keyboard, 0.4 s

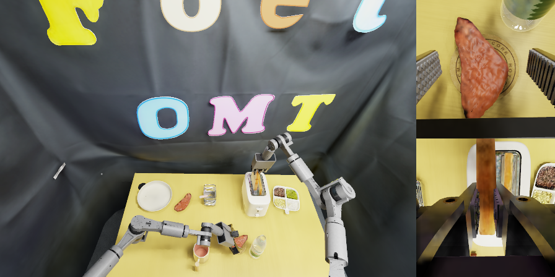R 301 992 720, 1 97 25, 100 -1 1, 11. L 197 1226 432, 54 84 9, 18 0 -98, 79. Camera 1287, 2 71 70, 100 -3 0

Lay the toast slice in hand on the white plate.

R> x7 L> a18 r7 w15 i3 q2 j3 z2
